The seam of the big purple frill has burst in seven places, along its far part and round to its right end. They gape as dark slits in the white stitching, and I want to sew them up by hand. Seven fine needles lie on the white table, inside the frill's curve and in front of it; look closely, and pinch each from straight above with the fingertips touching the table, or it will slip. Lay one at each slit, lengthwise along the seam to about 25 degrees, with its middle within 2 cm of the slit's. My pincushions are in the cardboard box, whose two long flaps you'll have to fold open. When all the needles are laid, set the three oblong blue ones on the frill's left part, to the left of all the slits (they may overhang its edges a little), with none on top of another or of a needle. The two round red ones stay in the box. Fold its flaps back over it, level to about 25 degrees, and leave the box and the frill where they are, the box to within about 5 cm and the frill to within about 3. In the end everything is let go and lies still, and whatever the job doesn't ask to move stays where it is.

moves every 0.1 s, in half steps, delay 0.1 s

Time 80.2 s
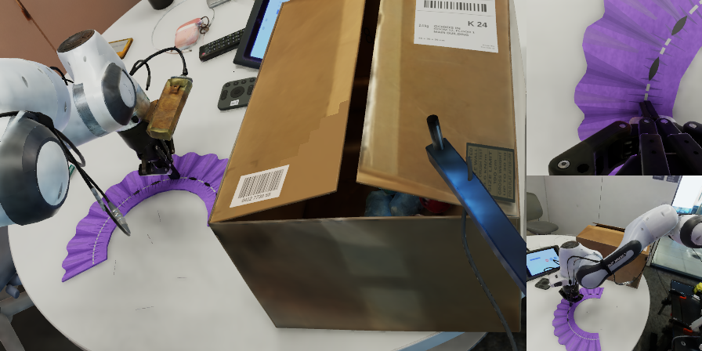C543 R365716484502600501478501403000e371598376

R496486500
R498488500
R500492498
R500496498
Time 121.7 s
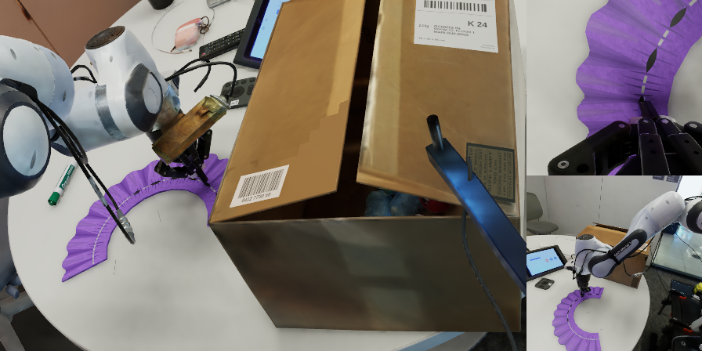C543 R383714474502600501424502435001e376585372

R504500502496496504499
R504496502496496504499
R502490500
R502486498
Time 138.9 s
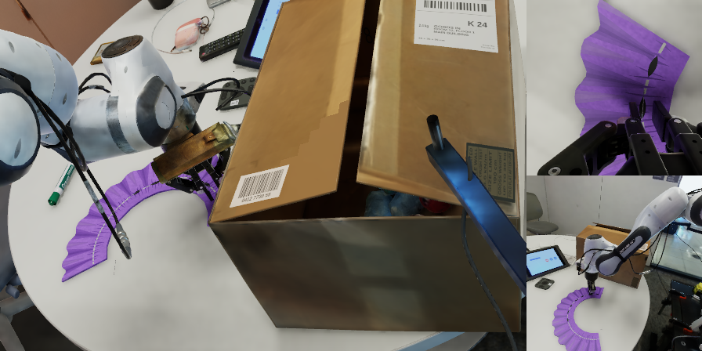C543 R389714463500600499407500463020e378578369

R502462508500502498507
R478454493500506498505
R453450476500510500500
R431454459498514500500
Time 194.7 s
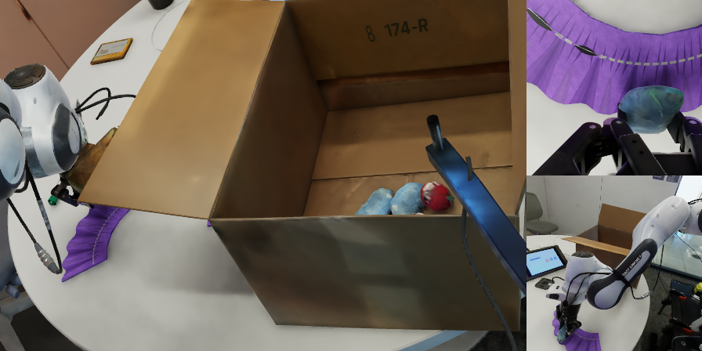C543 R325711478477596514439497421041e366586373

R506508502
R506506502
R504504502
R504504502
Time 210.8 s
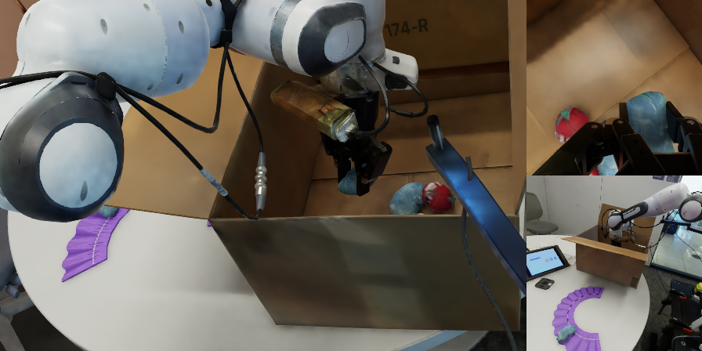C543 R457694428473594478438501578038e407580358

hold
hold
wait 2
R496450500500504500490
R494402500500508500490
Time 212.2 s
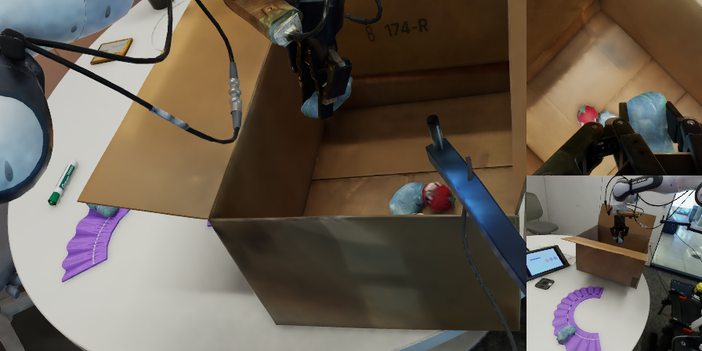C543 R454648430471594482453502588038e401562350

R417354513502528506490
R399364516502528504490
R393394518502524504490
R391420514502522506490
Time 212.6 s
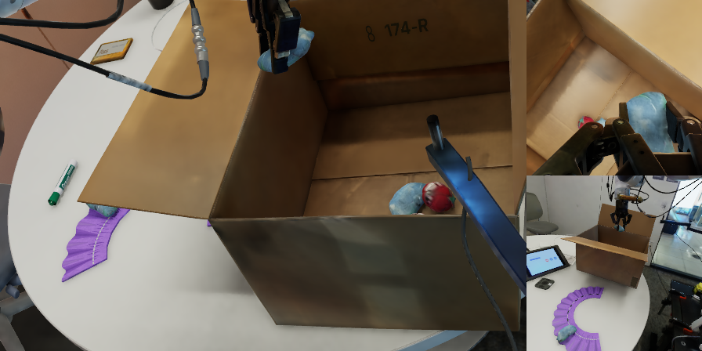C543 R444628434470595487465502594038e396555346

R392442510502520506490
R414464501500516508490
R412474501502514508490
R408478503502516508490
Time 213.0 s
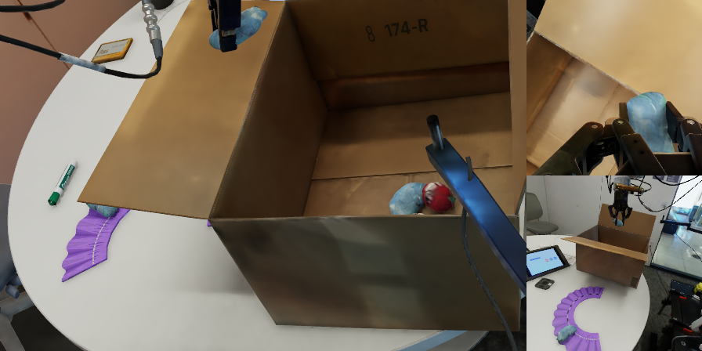C543 R432620437470595489473503596038e390549344

R396480508504516506490
R412482507504514506490
R406488510506512504490
R403492512506514504490
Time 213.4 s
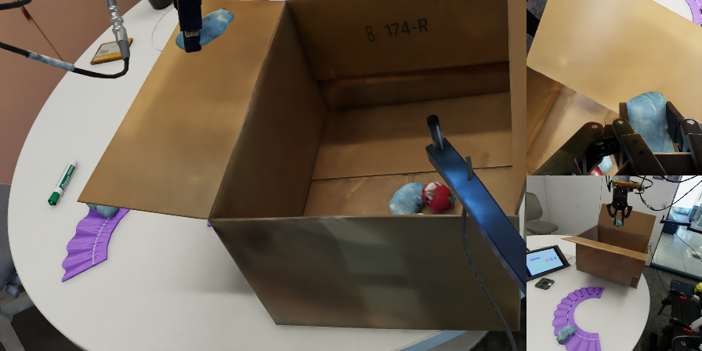C543 R421618439468594489479504598038e386546342

R395496516508516504490
R410498511508512504490
R408498511506512504490
R404500510506514504490
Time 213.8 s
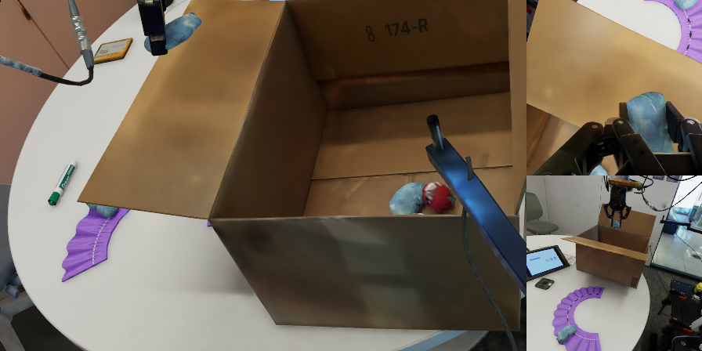C543 R409618442468594491484504599038e381543340

R395502514506516504490
R412502509506514504490
R410506509506514504490
R410510509508516506490
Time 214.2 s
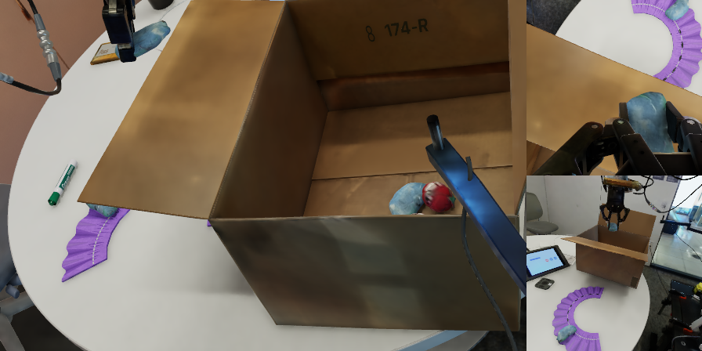C543 R397618445468594493490504599038e378542338

R399514512508516506490
R416512507506514504490
R414516507506514504490
R412522509506516504490
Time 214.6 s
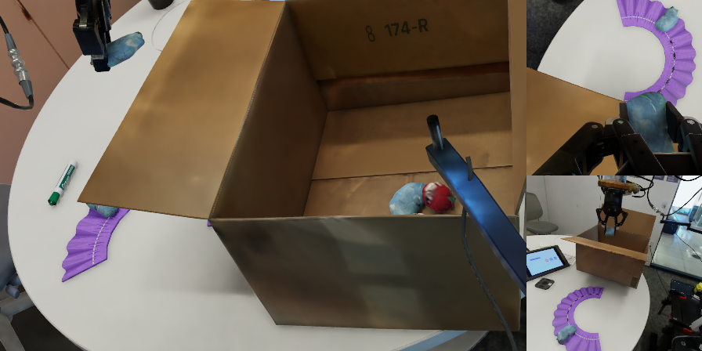C543 R385621448467594495496503600038e374540337

R406528510506516504490
R422524505506514504490
R422530505506514504490
R422534505506516504490
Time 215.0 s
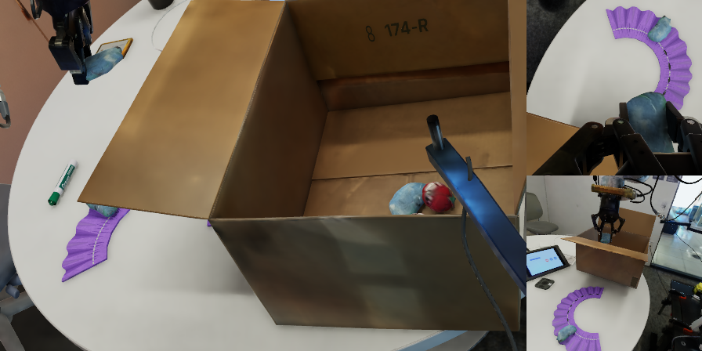C543 R374626451467595498502503600038e371540337

R416542507504518504490
R428534501504514504490
R428540503504514504490
R430548505506516506490
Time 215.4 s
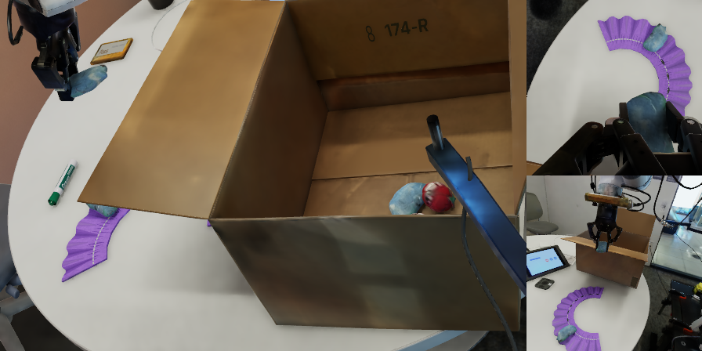C543 R365631452468595500508503600038e369540337

R428558509506518506490
R440550506504514504490
R442556508504514504490
R442562510504516504490
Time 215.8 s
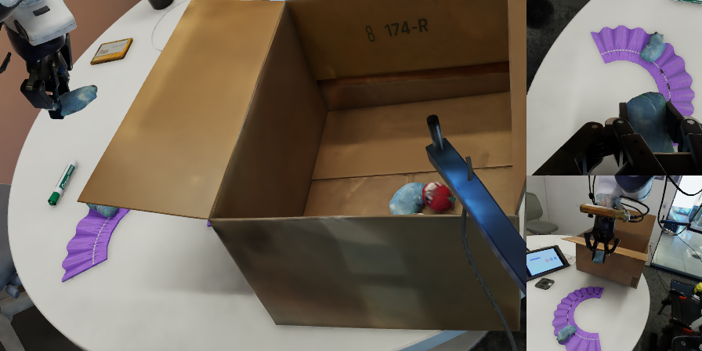C543 R356640454468595502514502599038e367540338

R438570512504516504490
R448560508504514504490
R446562508504512504490
R446564508504512504490
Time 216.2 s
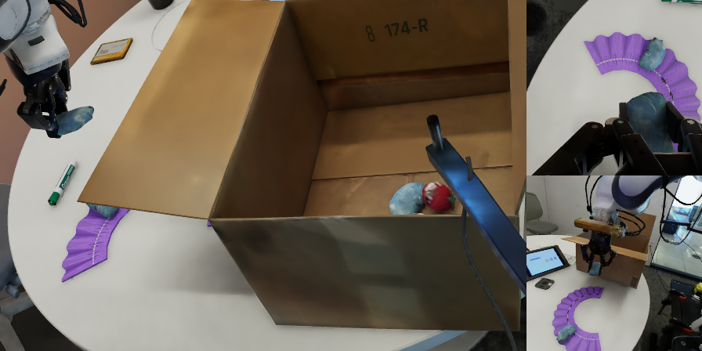C543 R349648455468595504519502598038e365542341

R442572510504512504490
R452560508502510504490
R450564508502508504490
R450566510504506504490
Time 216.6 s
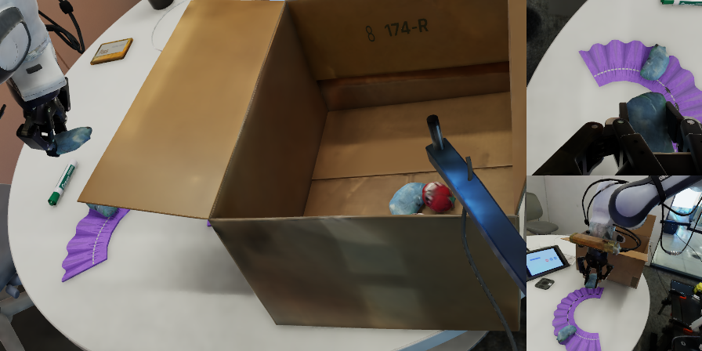C543 R341659457468595505523502597038e363546346

R444572512504504504490
R454558510504504504490
R452562512502504504490
R449564514504504504490
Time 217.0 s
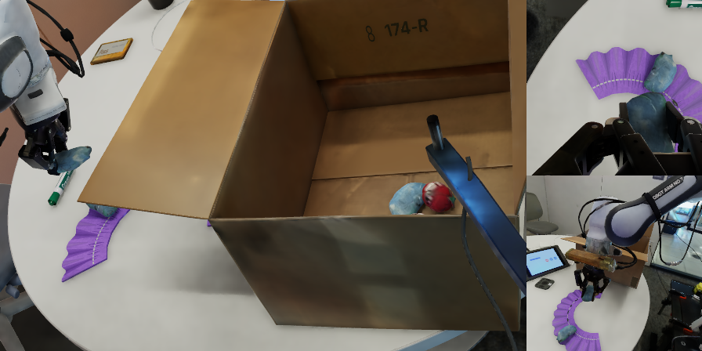C543 R335670457468595506523502597038e361550350

R443570520504504504490
R449558518504504504490
R449562520504504504490
R447564522504504504490
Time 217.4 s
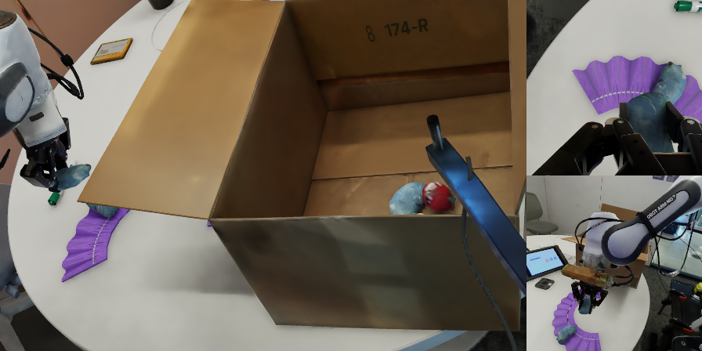C543 R328680458468595506523502597038e359555355

R443570522502504506490
R451558520502504506490
R455566520502504504490
R459572520504506504490
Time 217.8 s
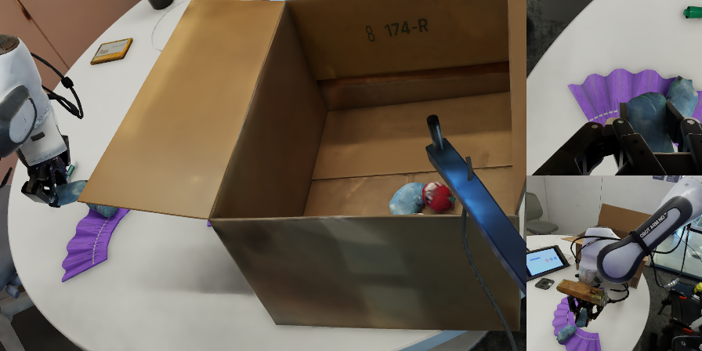C543 R322688459468595505523502597038e357560360

R461576521504506504490
R465580517504504504490
R473576515504504504490
R479564515504504504490
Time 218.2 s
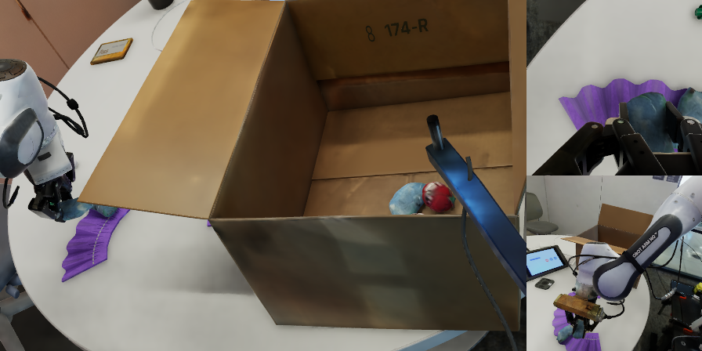C543 R318701461468595506523502597038e354568365

R485542513504504504490
R488532512504504504490
R490524512504502504490
R490522510504502504490
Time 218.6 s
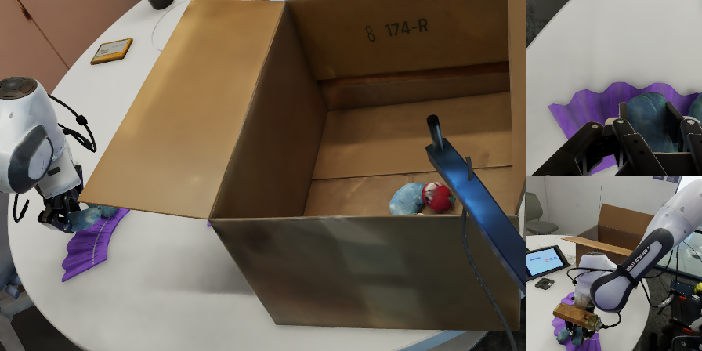C543 R317708461468595506524502597038e354573368

R490522508504502504490
R490522506504502504490
R490520506504502504490
R492520506504500504490
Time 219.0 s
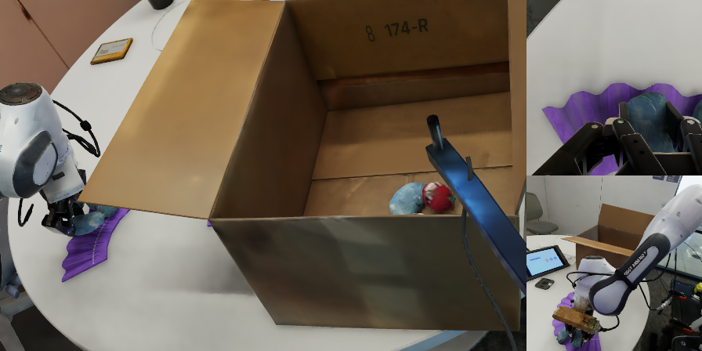C543 R317711461468595506525502597038e354576369

R492518506504500504490
R492512506504500504490
R492508506504500504490
R492502506504500504490
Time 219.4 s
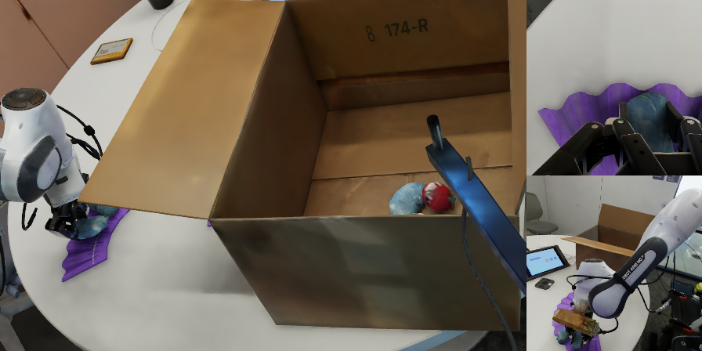C543 R317714462468595506525503597038e353578370

R492500506506500504490
R492498504506500504490
R492498502504500504490
R494500500
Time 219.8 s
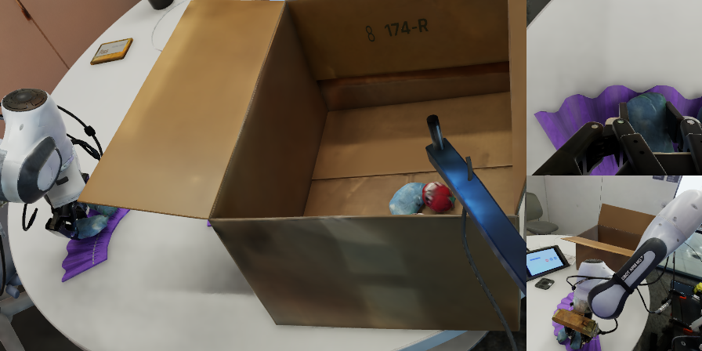C543 R316714462467594507526502597038e353578370

hold
hold
hold
R502500496
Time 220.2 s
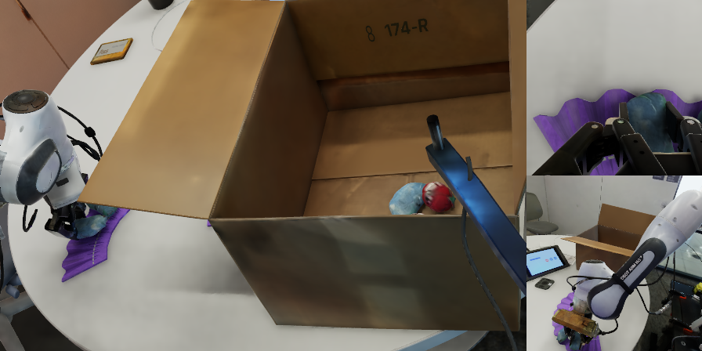C543 R315714463467594507525501597038e353578370

R502498496
R502498496
R502498496
R502498496
hold
hold
R502496498
R500496500
R500496500
R500496500
R500496500
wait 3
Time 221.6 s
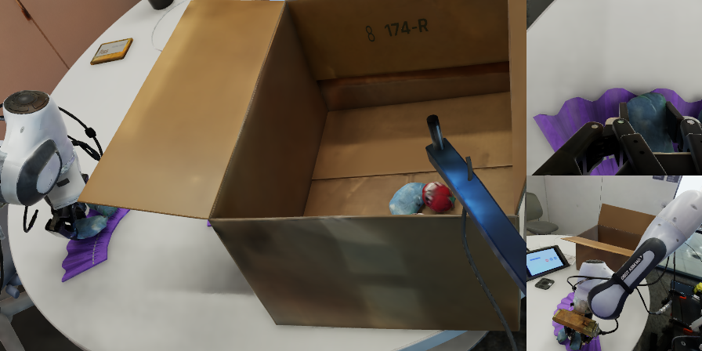C543 R316714462466594508525501597038e353578370

hold
hold
hold
R500502498500500500517
R500506498500500500517
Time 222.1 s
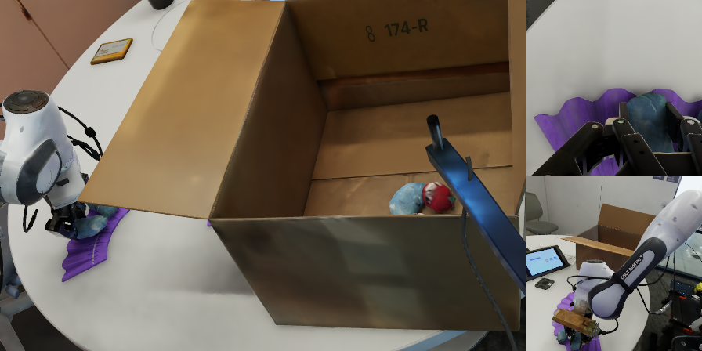C543 R316714462466594508525501597038e353578370

R500490498500500500517
R500476500500500500510
R504428500
R508386498
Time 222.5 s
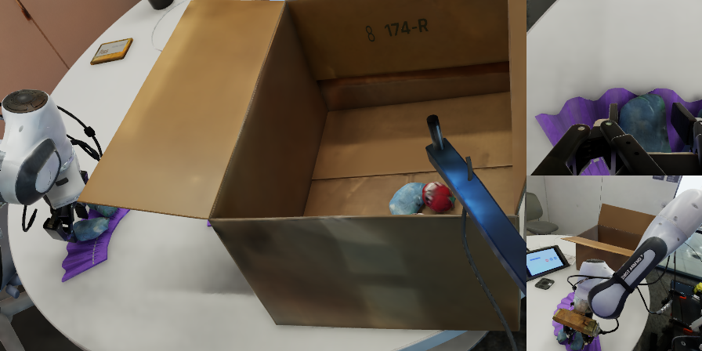C543 R316711463466594508525500597055e354575368

R524354491498496500500
R541338482496492498500
R565342470496486494500
R583352465496480492500
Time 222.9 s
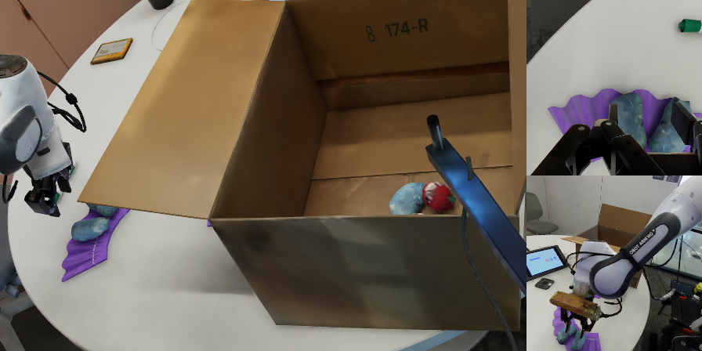C543 R319689464465593509522499598055e356564362

R594364460496478490500
R598372462496476490500
R597376464496476490500
R597376466498474490500
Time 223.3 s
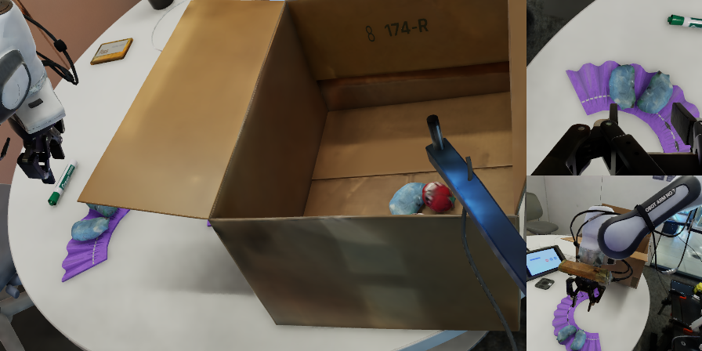C543 R332669461468595506511498599055e361551352

R595374468498474492500
R595374470498474492500
R599374472498476490500
R601376476498476490500
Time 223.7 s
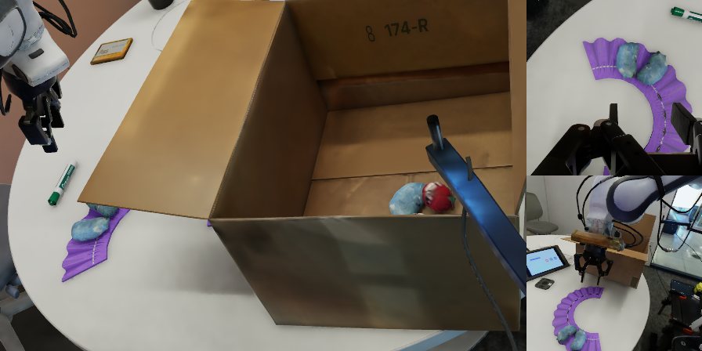C543 R344652457470595503500497600055e364544344

R607380478498474490500
R613386480498474490500
R625398483500474490520
R633408483500474490520
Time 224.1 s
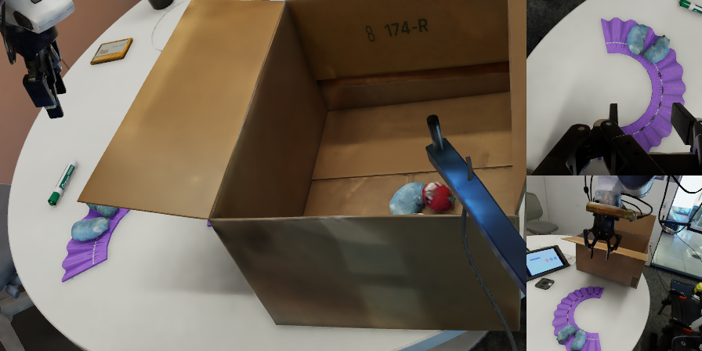C543 R360634452473596500488496599056e367539336

R625430485498476490516
R613446488498478492507
R602460490498480492500
R576474497498486492500
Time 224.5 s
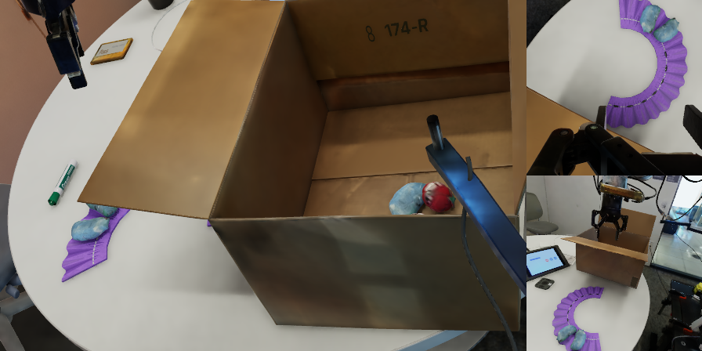C543 R379622448476597499475495597075e371538333

R578478497498486492500
R584480495496486492500
R596478492496484492500
R582482495496488492500
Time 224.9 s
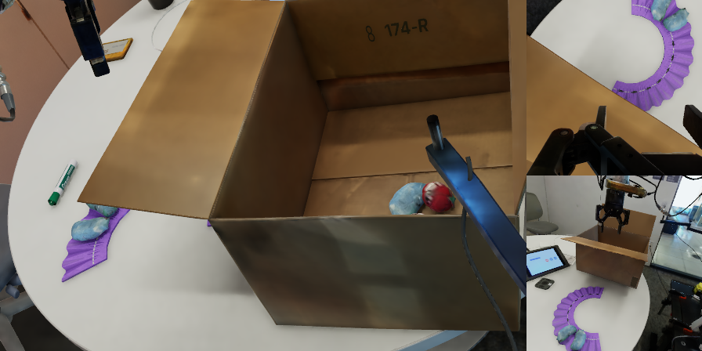C543 R388619446477597498469495595075e373538333

R586488497498488492500
R590494497498486492500
R600496496496484492500
R586498499496488494500
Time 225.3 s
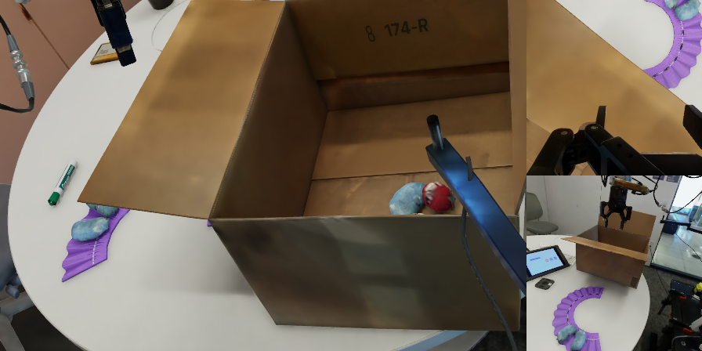C543 R401617443480598497462495592075e375538332

R590502499496488494500
R594504500496488492500
R602506498496486492500
R586504501496488492500
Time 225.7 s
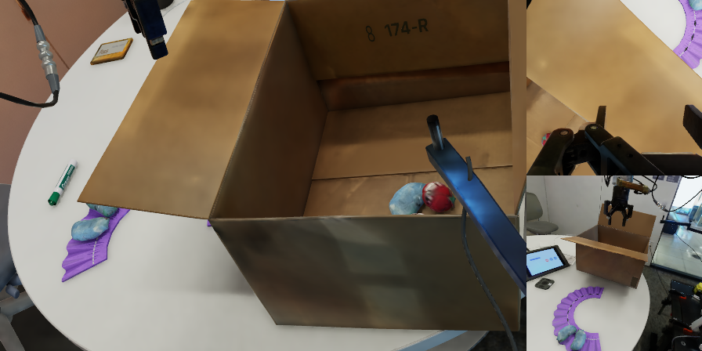C543 R411617440481598497458495590075e377539333

R588510499496488492500
R592514499496486492500
R602520496496484492500
R588518499494486492500
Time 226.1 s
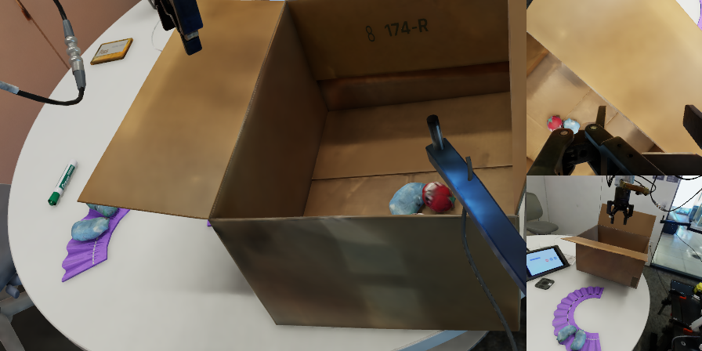C543 R424619438483598497451495587075e381540334

R588526499494486492500
R590532501496484492500
R596540500496482490500
R584534503496486490500
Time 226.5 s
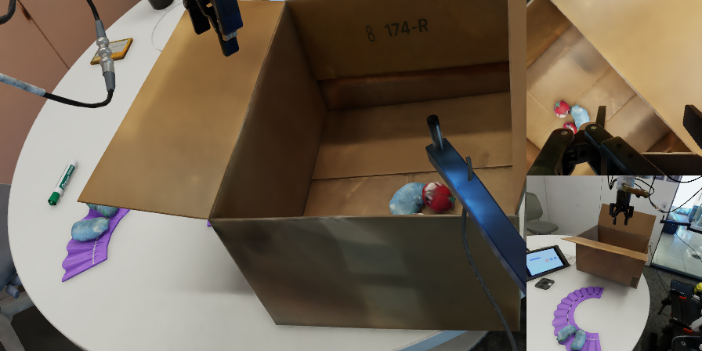C543 R435622435484599495445496583075e384542336

R584544507498486490500
R584554511500484488500
R590566509500482488500
R576556511500486488500
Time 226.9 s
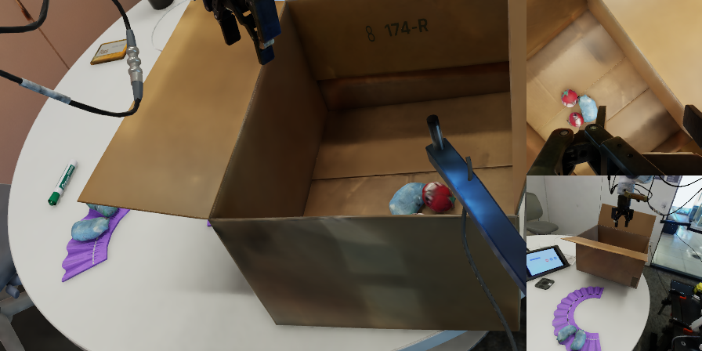C543 R444629433486599494439496579075e387544338

R572566511500486488500
R568572511500486488500
R570582507500484488500
R560570506500486490500
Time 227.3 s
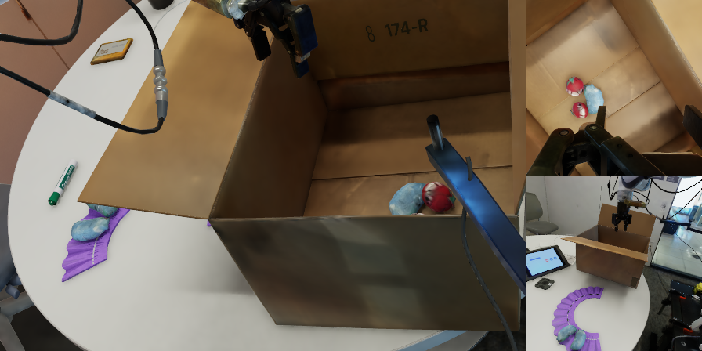C543 R452638432488599494434497575075e390547341

R556576506498490490500
R552582506498492490500
R552590506498494490500
R544578508500494492500
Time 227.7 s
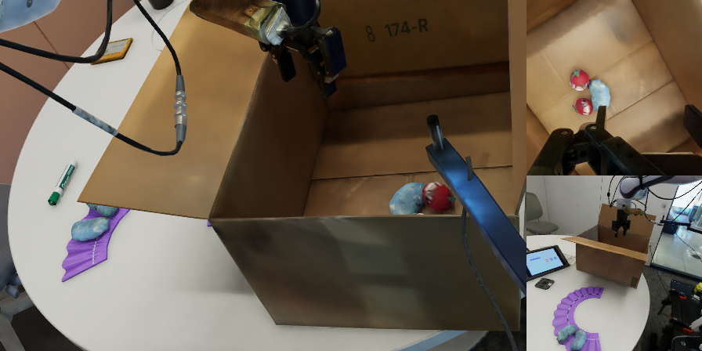C543 R457649431490599493431498572075e393551343

R544582506500496492500
R544584508500498492500
R544592508500498492500
R538578509500498494500
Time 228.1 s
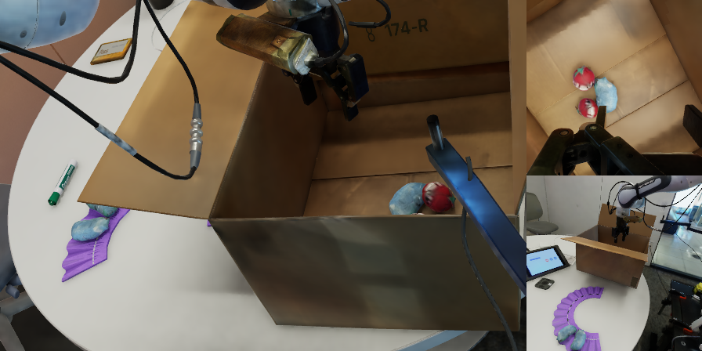C543 R461660430491599493430498571075e396554346

R540582510500498494500
R540586512
R542594512
R538580513
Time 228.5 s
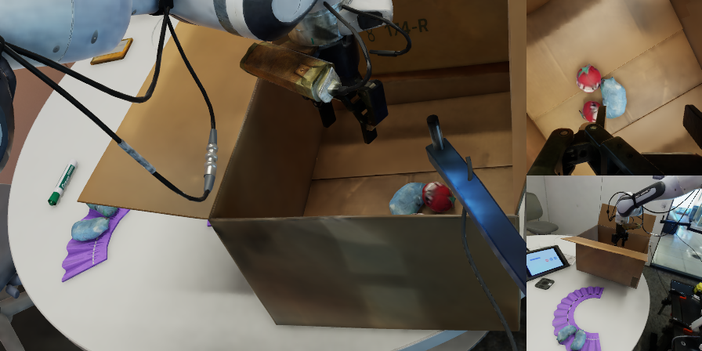C543 R464672429491599492430499571075e399559349

R537584515
R537588517
R539592520
R535580521
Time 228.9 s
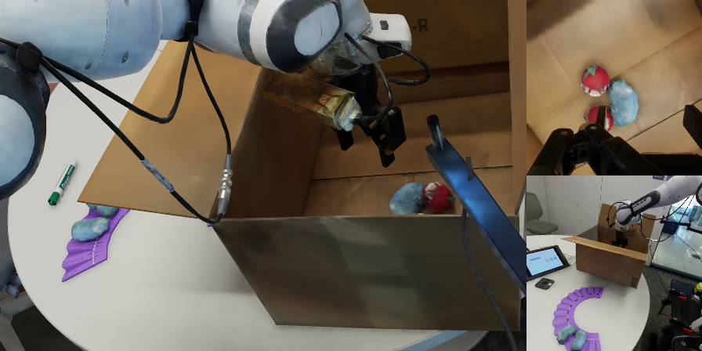C543 R467683427492599492430500571075e402564351

R533576525
R527566527
R525558529
R523552527
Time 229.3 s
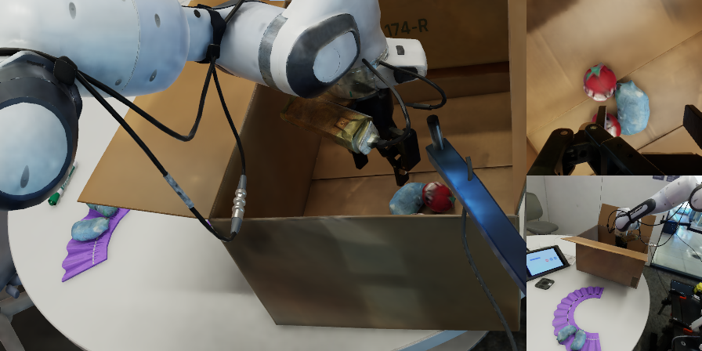C543 R469693426492599491430500571075e404569354

R521546527
R521540525
R519536525
R519534525
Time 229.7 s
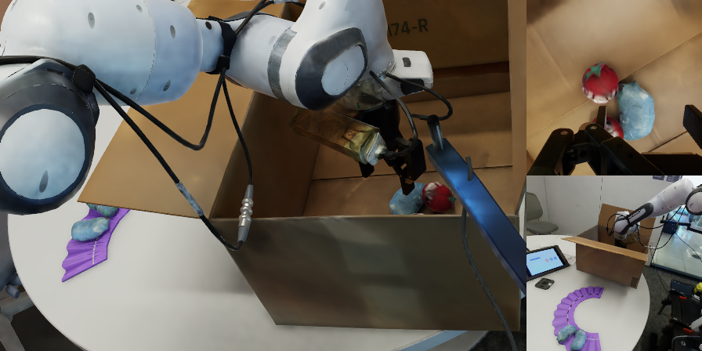C543 R470697426492599491430500571075e405572355

R517534525
R517534525
R517530525
R517524525
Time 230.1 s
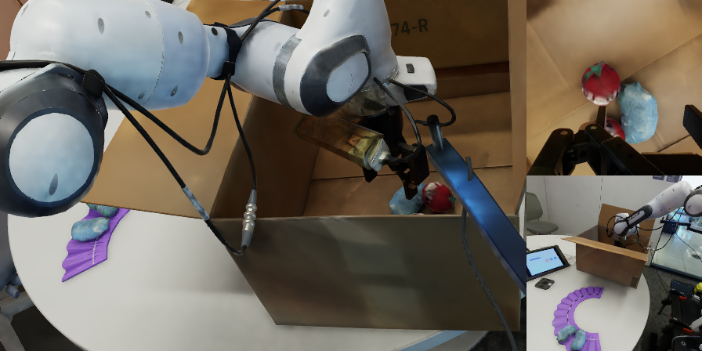C543 R471700426492599492430500571075e406574355

R515518525
R515514523
R513514523
R513514523
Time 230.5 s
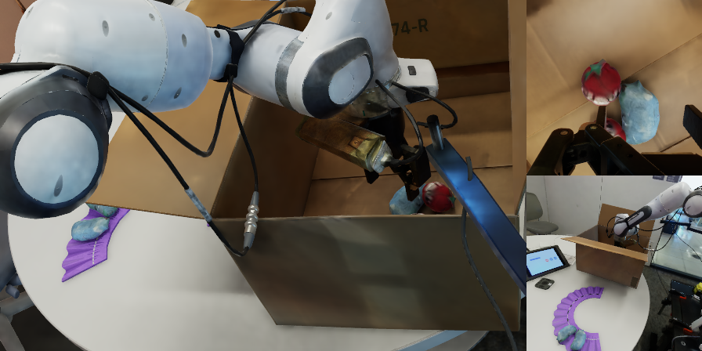C543 R471701427492599492430500571075e407575356

R511514518
R509512514
R506508508
R502502504
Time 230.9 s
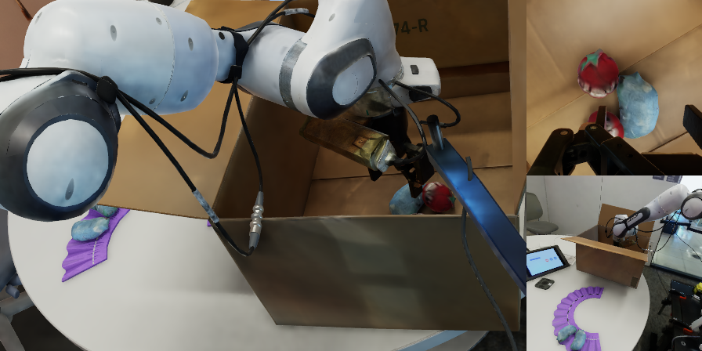C543 R473703429493600493429500571075e407577357

hold
R498496498
R498496496
R498496496
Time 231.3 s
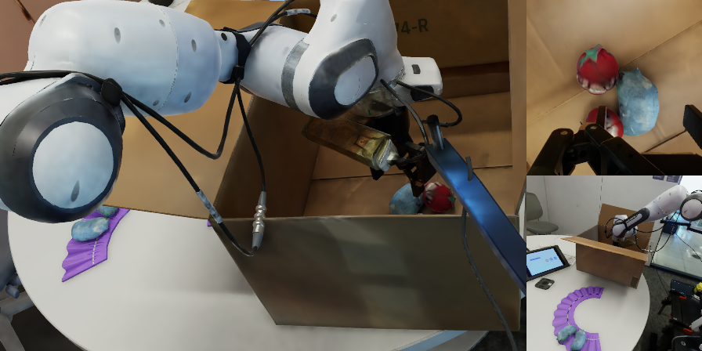C543 R473703430494600493429500571075e407578357

R496496496
R496496496
R496496496
R496496496
R496496496
R496496496
R496496496
R496496496
R496498496
R496498496
R496500498
R498500498
hold
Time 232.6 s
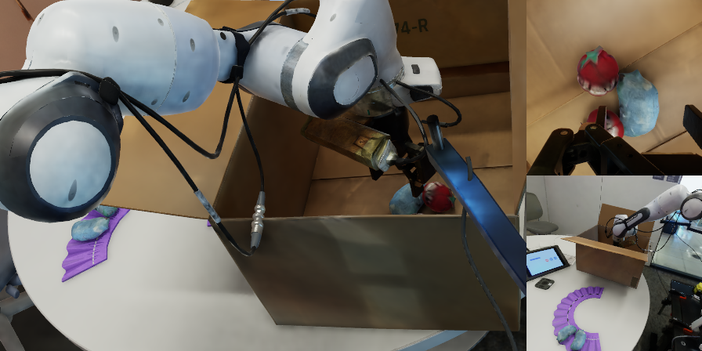C543 R473702429493600493429500571075e407578357

hold
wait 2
R504502500500490500500
R508504498500480500500
R510506498500474500500
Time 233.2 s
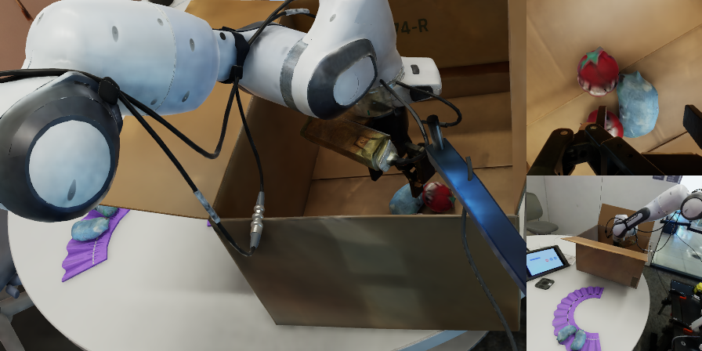C543 R472702429493600493427500568075e407577357

R514508497500470500500
R514512497498478498500
R512516496498486498500
R512530498498492498500
